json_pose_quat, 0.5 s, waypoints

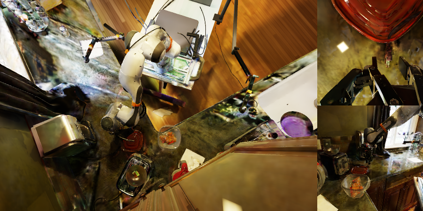R 605 -98 54, -3 0 -100, 86 -52 -2, 38. Camera 650 207 1396, -21 -8 -97, -34 94 0
{"arm": {"position": [0.605, -0.098, 0.054], "rotation": [0.005, -0.871, -0.491, 0.012], "gripper": 0.038}}

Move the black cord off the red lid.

{"arm": {"position": [0.610, -0.104, 0.014], "rotation": [-0.002, -0.866, -0.500, 0.001]}}
